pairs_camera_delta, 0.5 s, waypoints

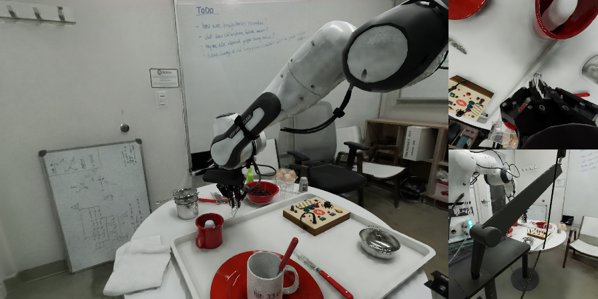R 41 206 812, 11 93 35, -90 -5 44, 14. Camera 480, -4 -97 -26

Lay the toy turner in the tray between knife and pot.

position x=+61 y=+9 z=+22 rotation rx=-10.3 ry=-32.0 rz=-6.1 grip=-13
